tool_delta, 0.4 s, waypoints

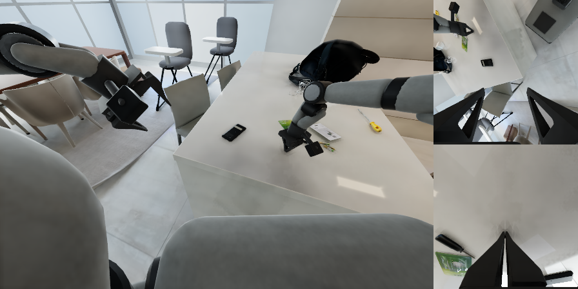R 291 447 417, -1 100 1, -93 0 -38, 2. L -147 194 295, 43 86 28, -69 51 -51, 79. Base. Camera 459, 0 71 71, 100 0 0

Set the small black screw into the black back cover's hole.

R501503483499501499498 L500500500500500500501 B500500500
